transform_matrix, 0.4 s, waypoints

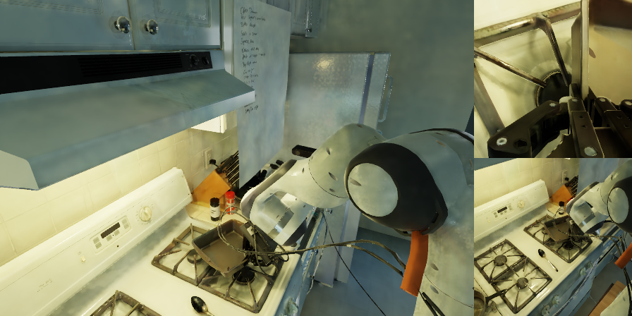R 473 -274 80, 48 12 -87, 84 -34 42, 9. Camera 175 351 763, 43 -81 -39, -88 -47 0
matrix: 0.242 0.841 0.483 0.473 0.934 -0.338 0.121 -0.274 0.265 0.422 -0.867 0.080; gripper: 0.009

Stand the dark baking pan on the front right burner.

matrix: 0.191 0.847 0.496 0.423 0.947 -0.292 0.134 -0.268 0.258 0.445 -0.858 0.081; gripper: 0.000
